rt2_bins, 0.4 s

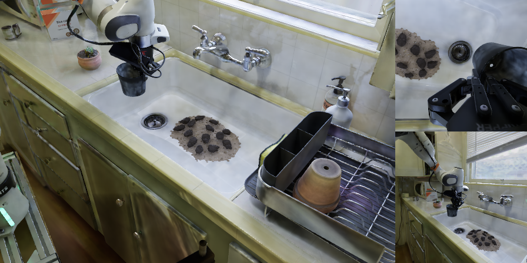R 566 220 240, 7 24 -97, -48 86 18, 5. Camera 91 -843 918, 43 64 -63, 83 -56 0

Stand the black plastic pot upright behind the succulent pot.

0 136 178 166 129 127 128 254
